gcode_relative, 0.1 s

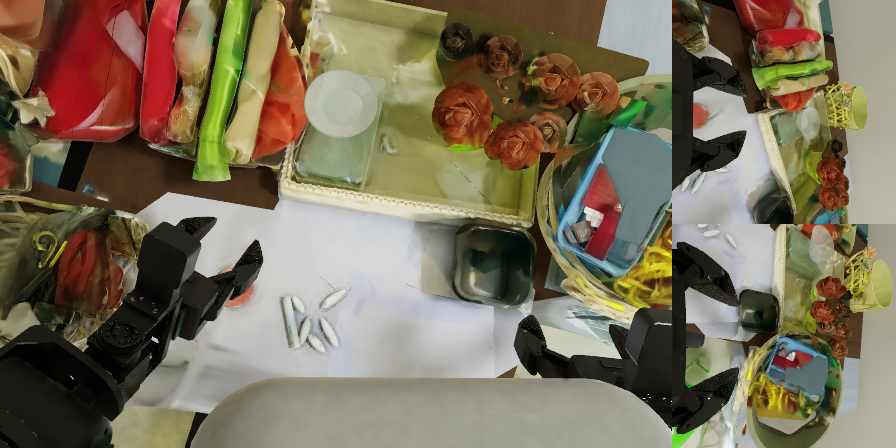R 272 -221 182, 57 10 -81, 16 -99 -1, 92. L 266 208 166, 71 -15 -69, -22 -97 -2, 55. Camera 161 43 955, 19 5 -98, 27 -96 0

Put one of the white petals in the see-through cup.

T2 G91 G1 X-4.1 Y-6.8 Z-5.5 A1.7 B3.5 C-1.8 S32.2
